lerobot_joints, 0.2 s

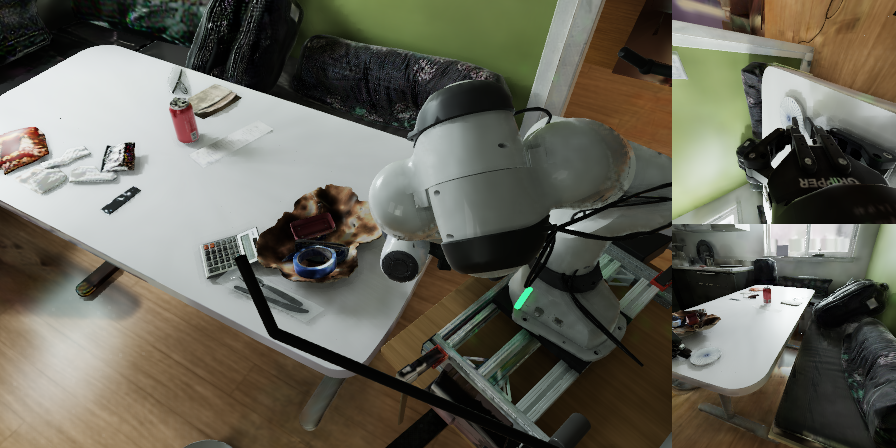R joints -83 -55 130 -154 -65 161 87, 341 -9 22, 49 -73 -47, -26 40 -88, 20. Camera -198 684 904, 54 -43 -73, -63 -78 0
{"j1.pos": -82.9, "j2.pos": -55.3, "j3.pos": 129.8, "j4.pos": -154.2, "j5.pos": -64.6, "j6.pos": 161.2, "j7.pos": 86.6, "grip.pos": 22}

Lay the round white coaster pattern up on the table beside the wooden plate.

{"j1.pos": -80.3, "j2.pos": -49.3, "j3.pos": 129.3, "j4.pos": -156.4, "j5.pos": -61.7, "j6.pos": 155.6, "j7.pos": 83.0, "grip.pos": 23}
